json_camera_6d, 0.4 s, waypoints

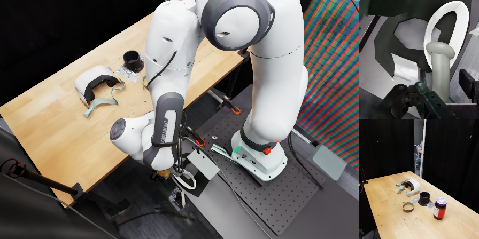R -34 202 911, 41 51 76, -36 85 -37, 50. Camera 913, -1 -46 -89
{"arm": {"position": [-0.034, 0.202, 0.911], "rotation": [0.836, 0.121, -0.536, -0.364, 0.853, -0.374], "gripper": 0.050}}

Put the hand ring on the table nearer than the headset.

{"arm": {"position": [-0.031, 0.201, 0.912], "rotation": [0.840, 0.122, -0.528, -0.362, 0.851, -0.380], "gripper": 0.050}}
